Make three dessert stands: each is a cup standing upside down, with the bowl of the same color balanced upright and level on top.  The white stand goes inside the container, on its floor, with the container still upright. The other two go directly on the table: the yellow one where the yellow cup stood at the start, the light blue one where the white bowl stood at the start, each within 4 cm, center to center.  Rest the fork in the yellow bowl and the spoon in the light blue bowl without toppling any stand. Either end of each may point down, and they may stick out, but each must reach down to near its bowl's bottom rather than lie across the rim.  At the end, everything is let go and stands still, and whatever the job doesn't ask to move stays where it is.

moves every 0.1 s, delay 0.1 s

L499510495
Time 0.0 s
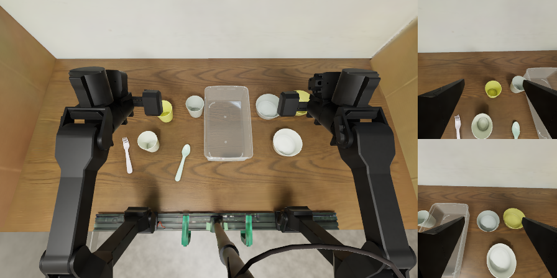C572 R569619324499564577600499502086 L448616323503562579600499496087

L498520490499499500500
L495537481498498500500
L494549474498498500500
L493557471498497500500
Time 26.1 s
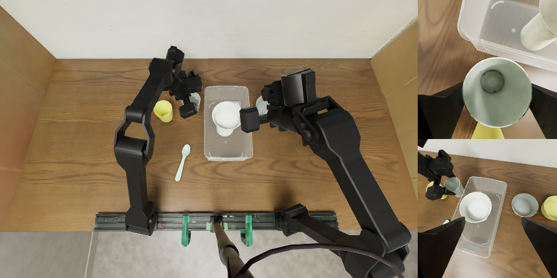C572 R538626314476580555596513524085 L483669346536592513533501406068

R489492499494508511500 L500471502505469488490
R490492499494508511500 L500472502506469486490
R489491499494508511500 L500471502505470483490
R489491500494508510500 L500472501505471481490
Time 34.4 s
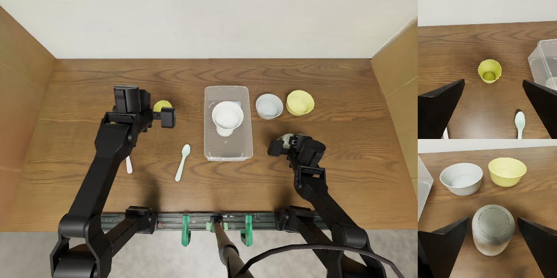C572 R582679308513561578599499484072 L452647324505575566600499493086

hold
hold
R499491494
R499482488
R494475492496493496500
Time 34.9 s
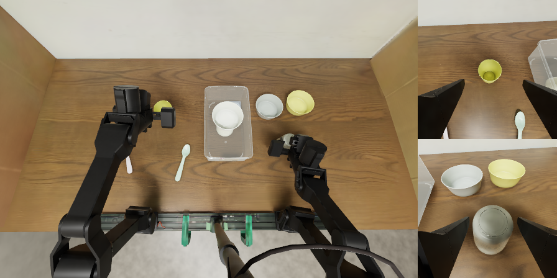C572 R582676307513561578599499484072 L452647324505575566600499493086

R491471499492486492500
R487475512489477487500
R486483522487471486500
R484494528488466486460
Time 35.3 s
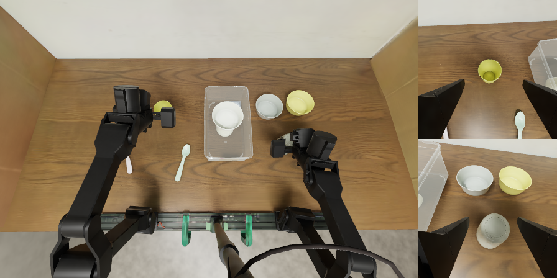C572 R578667309503569572599487508072 L452647324505575566600499493086

R484501529489465487460
R484512529491464489474
R484517529492463490500
R485520527495465492509
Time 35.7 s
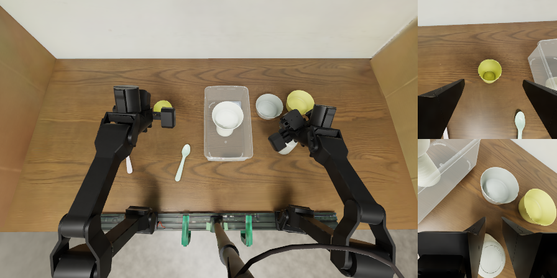C572 R571670322481581555575476561034 L452647324505575566600499493086

R487520525497467494500
R490515518498476497500
R493510512498484499500
R497505505499493500500
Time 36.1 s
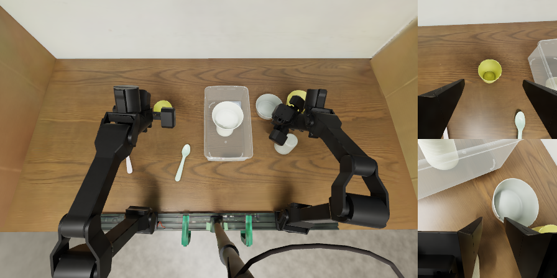C572 R567676330467584543548476584032 L452647324505575566600499493086

R499502502
hold
hold
R498505504
R496509507
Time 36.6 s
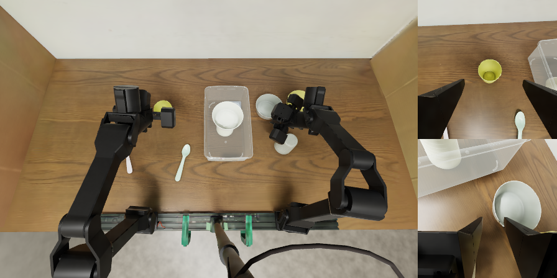C572 R566677330466584542546476586032 L452647324505575566600499493086

R493516513
R490521516
R488522515500500499494
R488519513500500500494
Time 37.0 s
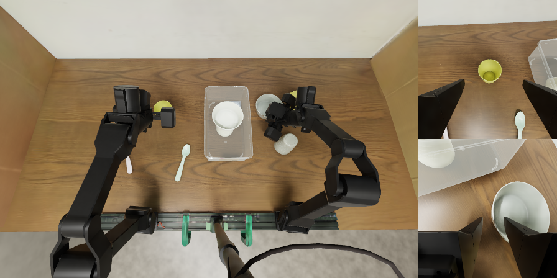C572 R563683335466584542546476586030 L452647324505575566600499493086

R492513509
R495509506
R498504503501500500484
R500501502501501499484
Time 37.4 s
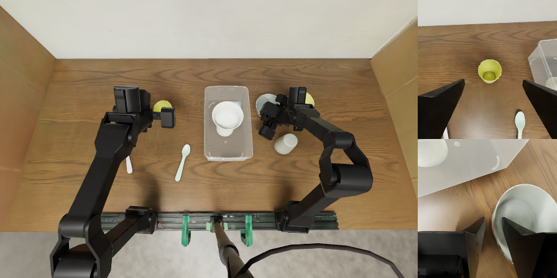C572 R560689338466584542545476586015 L452647324505575566600499493086

R500501500500501500491
hold
R500500500500500500493
hold
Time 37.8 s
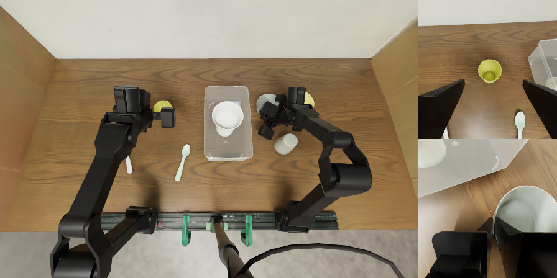C572 R560689338466584543546475585002 L452647324505575566600499493086

hold
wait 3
R500491500
R500483500
R502469491499508499498
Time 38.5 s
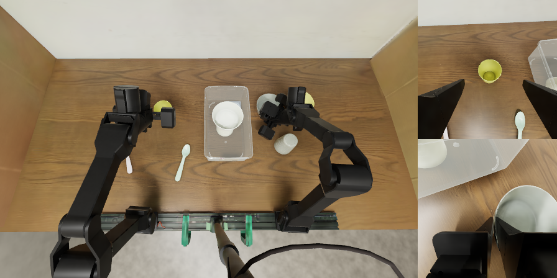C572 R560687338467584542546476585002 L452647324505575566600499493086

R504461483497516498498
R507459471497527499498
R509461463498533499498
R510464462501535500498
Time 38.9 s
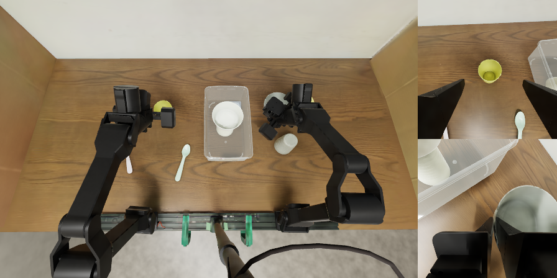C572 R562669328483586548571477566002 L452647324505575566600499493086

R509466464502533500498
R507476474503523501498
R505484483503515501498
R503493493502506500498
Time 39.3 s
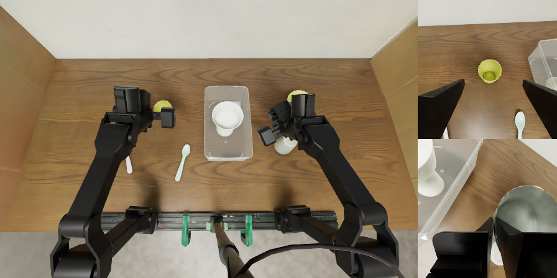C572 R565659317501584554589475538002 L452647324505575566600499493086

R500497498
hold
hold
hold
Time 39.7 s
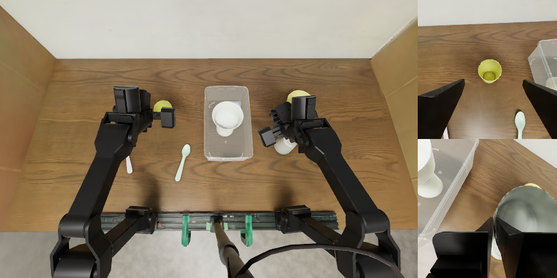C572 R565658317502584554590474536002 L452647324505575566600499493086

R501502494
R502504489
R505510480
R508512473
R507514474
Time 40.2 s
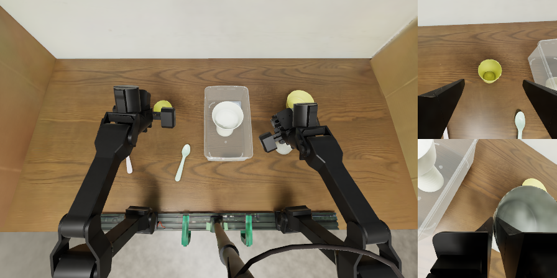C572 R567661309502584554590474536002 L452647324505575566600499493086

R505513480
R502513488
R501512494
R501508499
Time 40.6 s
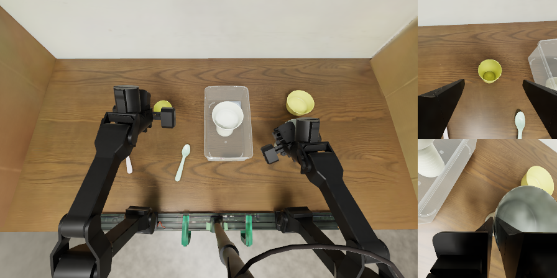C572 R569666304502584554590474536002 L452647324505575566600499493086

R500505500
R500502500500500501528
R500501499499500501528
R500500500499500500523
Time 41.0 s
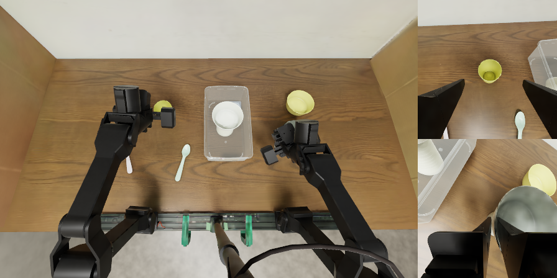C572 R569667304502584555590475536018 L452647324505575566600499493086

hold
hold
hold
hold
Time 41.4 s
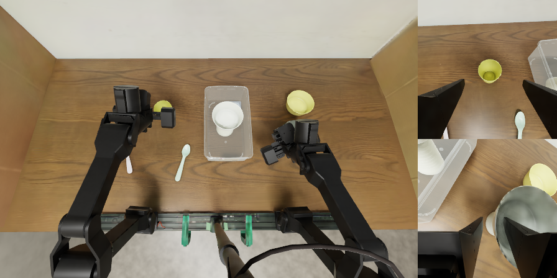C572 R569667304502584554590475536030 L452647324505575566600499493086

hold
R501493493 L500512504
R501485487 L500523507
R492472489501500503500 L500541512
R483463495502499505500 L500550515
R474458506503499508500 L500542512
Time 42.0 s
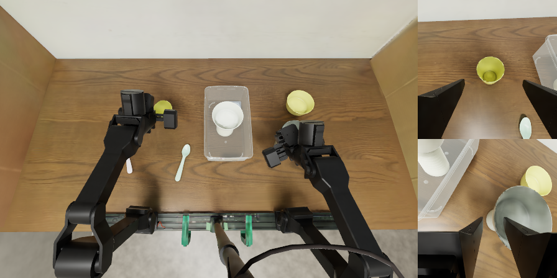C572 R566657300499584555590477536030 L452661328505575566600499493086

R468458515502500509500 L500528508501500500500
R464458521501500511540 L501512504
R464458522501501511540 L500505500
R467462521501502511540
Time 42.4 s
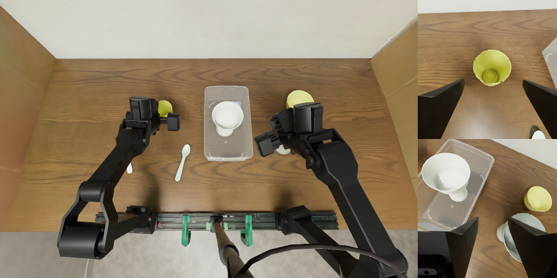C572 R554643307489582557593487536055 L452668330505575566600499493086

R467464519500502510520
R477475514500502507507
R484483508500501505500
R494494504
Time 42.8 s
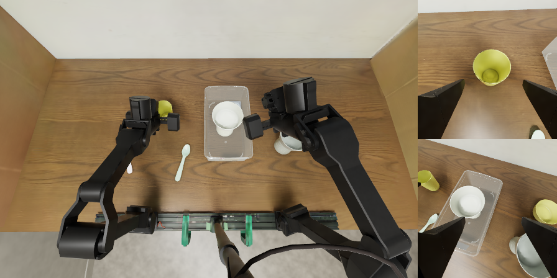C572 R542630314481579558594498533085 L452668330505575566600499493086

R498497501
hold
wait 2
L500505505
L501509510
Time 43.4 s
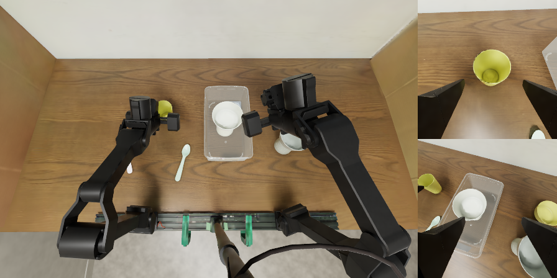C572 R542629314480579558595499533085 L452668330505575566600499494086

L501515517
L501520522
L501522522
L501519520
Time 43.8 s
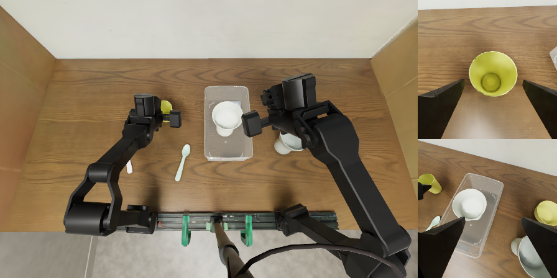C572 R542629314480579558594499533085 L453675336505575566600499494086

L501513514
L501509509
L500504504500500500476
L499501501500500500476
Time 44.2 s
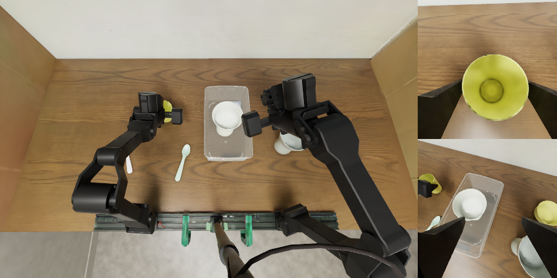C572 R542629314480579558594500533085 L453681341505575566600499494073

L500499501500500500486
L501500501500500500490
L501499501500500500490
L500501500500500500491
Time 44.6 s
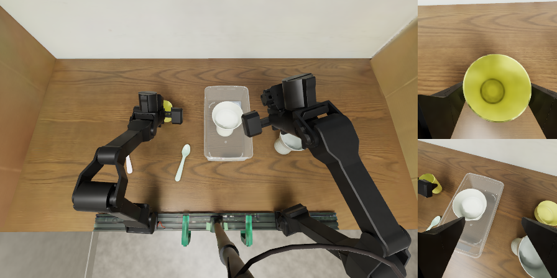C572 R542629314480579558594500533085 L453680341505575566600499494069

hold
hold
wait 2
R498499500499501503500 L500491500
R495497501499503505500 L500483500
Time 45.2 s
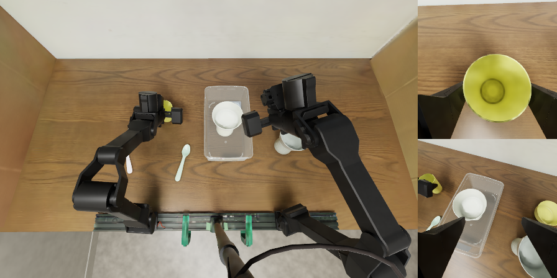C572 R542629314480579558594500533085 L453680341505575566600499494069

R490492502499506511500 L506471498504496494490
R486489502498508515500 L512464496508492487490
R485487502497509517500 L520464492512489478490
R485487502496510517500 L524467490514488472490
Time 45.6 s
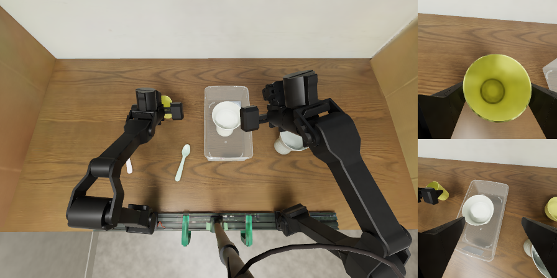C572 R537625315472576558596519522085 L457667340509568573599484503069

R484488502496509517500 L527469489514488468490
R485487503496509517500 L527469489513489467490
R485487503495508517500 L527470489512492466490
R485487503494509517500 L527469489511494464490
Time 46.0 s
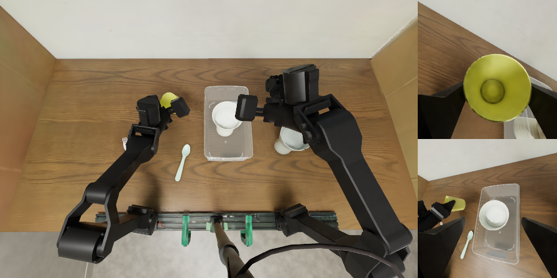C572 R531620316462572558591541508085 L468655336521546586580442511069

R484487502494508517500 L526469489509497463490
R485487502494508516500 L526469488508499463490
R485486502493507517500 L527470488507502464490
R485486502493507517500 L526470488506503464490
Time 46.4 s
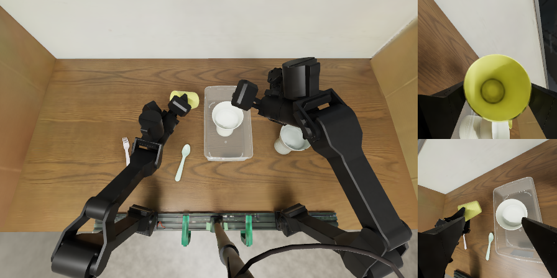C572 R525616317453568557581559496085 L477644332534525591546412507069

R484487502492507517500 L525470489504506463490
R484486502492507516500 L526470489503508463490
R485487502492506515500 L525470489502510464490
R486488502492505514500 L525471488501512465490
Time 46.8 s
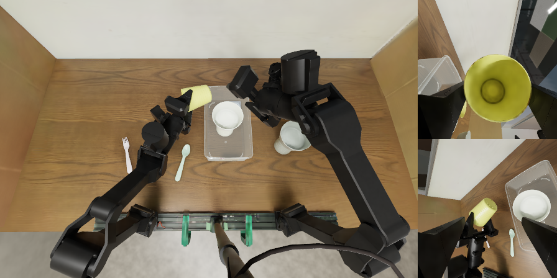C572 R519611318444562555564574481085 L488632328546499589497400500069

R490492501494503510500 L523474489500513468490
R493494501496502507500 L522475489500513470490
R497497501498501503500 L515482493500510479490
L510487496500507486490
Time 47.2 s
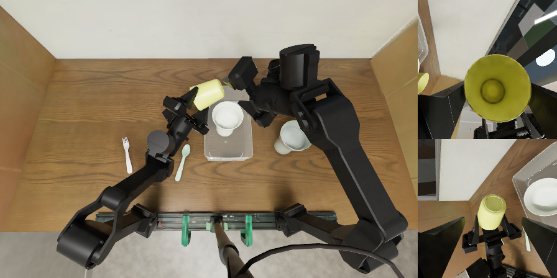C572 R515608318439559553553580472085 L497622324554477581456410505069

L504494498500503494490
L502499499
hold
hold
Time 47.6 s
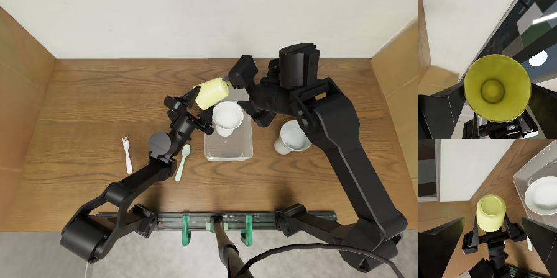C572 R515608318439559553553580472085 L499620324556473579449414507069

R498503503
R495506507500499501500
R490510512
R486514515499498501500
R485514514499499500495
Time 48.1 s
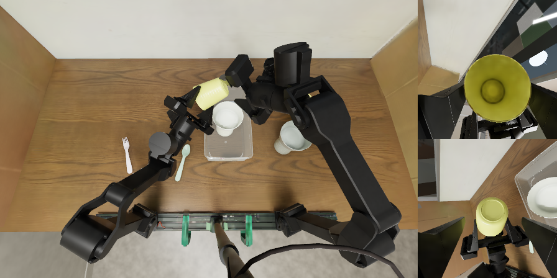C572 R512611322438558552553581473085 L499620324556473579449414507069

R487512513499500500495
R491508508
R494506506
R497502503500500500473
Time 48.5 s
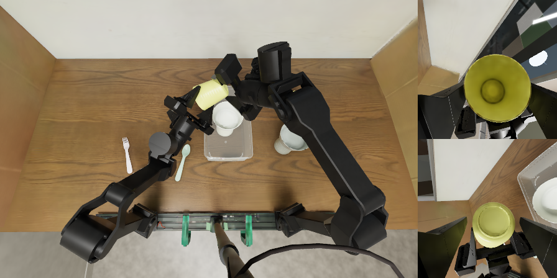C572 R508615326437559551553580472079 L499620324555473579449414507069

R499501501500500500473
R500500500500500500480
R500501500500500500489
R500501500500500500490
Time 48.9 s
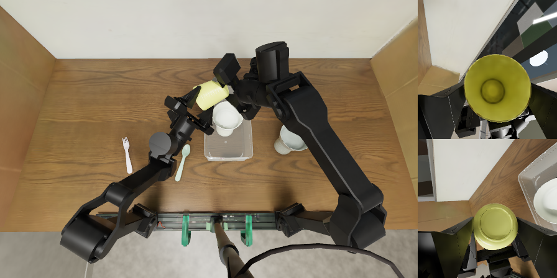C572 R507615326437559551552580472057 L499620324556473579449414507069

R500500500500500500491
hold
hold
L500499500500501500518
L500500500500500500518
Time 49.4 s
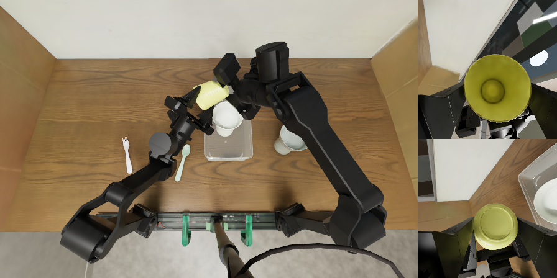C572 R507615326437559551552580472057 L499620324556473579449414507071

L499499500500500500513
hold
hold
hold
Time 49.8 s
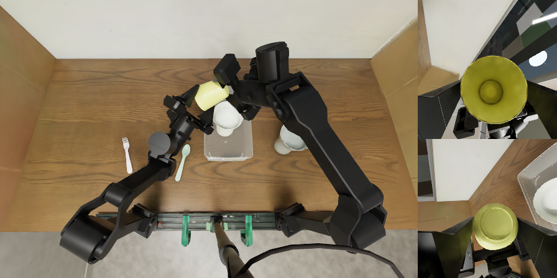C572 R507616326437559551553580472057 L499620324555473579449414506086

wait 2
L495503493
L491505487
R504498501 L480511479499496507500
R507496501 L471514474499493514500
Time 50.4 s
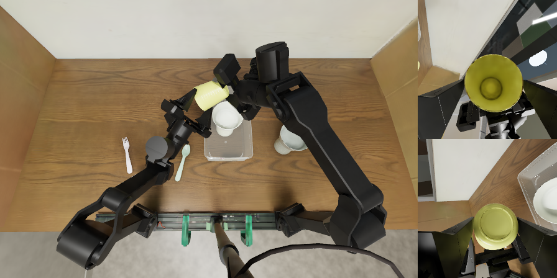C572 R508615326437559551552580472057 L495621319555474579450414506086

R502501504503496497490 L463515477497488526500
R495508506506493494490 L460516482495485536500
R476524510511486488490 L458516484493485542500
R460537511515481483490 L456518485491486544500
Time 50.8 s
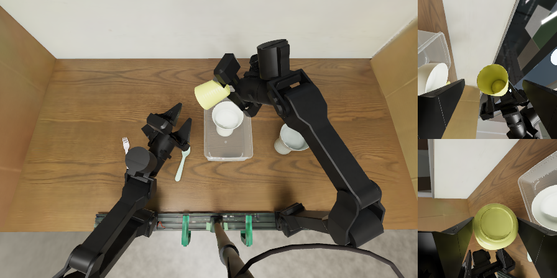C572 R505618329437560549561578484057 L479628310546503589493400507086

R450546512517478480490 L455513484489490543500
R449547512518479479490 L454515483486493543500
R447547513519479480490 L452515482483496543460
R447546513519479480490 L453516482480499542460
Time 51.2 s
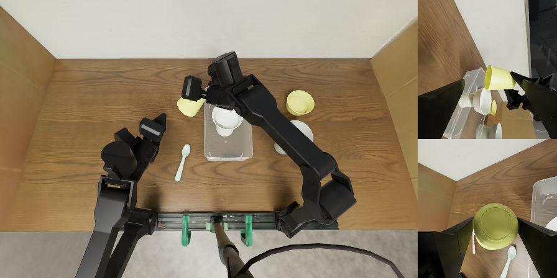C572 R484638333440566545580556523057 L460633304524540588549416525072

R448547514519479480490 L451516481476502540460
R448547513519479480490 L450517480473505537480
R448547513518479480490 L447517479469509532500
R449546513518480480490 L446518478466512528500
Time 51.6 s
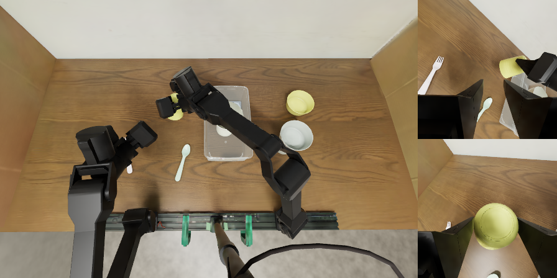C572 R466656338445570545579528554057 L443638297503571570581457540031

R458543511515484484490 L447517478466515519500
R467542508512487488490 L451516479466517513500
R483534505506493494490 L464511485475513506500
R493526503502497497490 L477507491484510502500
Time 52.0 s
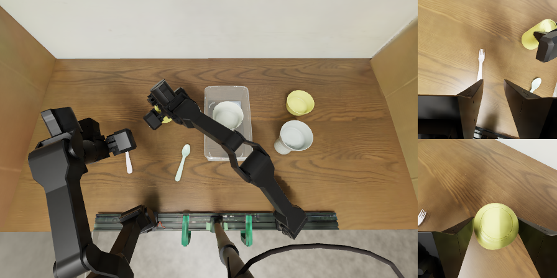C572 R451674341449573546568501573057 L422645289493594533595496531030

R499514502 L488503495493504500500
R500508501 L497501499
R500502500501500501517
R500502500500500500517
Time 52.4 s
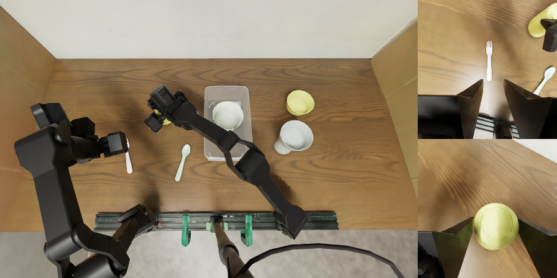C572 R450679341449573546567499574060 L418646287495597524597499526030

R500502500500500500512
hold
hold
hold
